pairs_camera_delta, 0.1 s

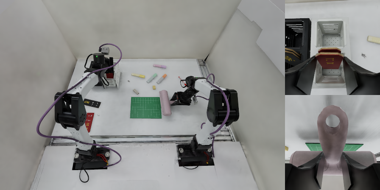R 212 53 902, -34 51 79, 6 85 -53, 29. L -239 -192 900, 1 -47 88, 100 5 1, 49. Camera 852, 0 -52 -85

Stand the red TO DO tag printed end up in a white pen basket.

R: position x=+0 y=+0 z=+0 rotation rx=+0.1 ry=+0.0 rz=+0.0 grip=-29 | L: position x=+0 y=+5 z=+9 rotation rx=+2.0 ry=+0.0 rz=+0.0 grip=-11
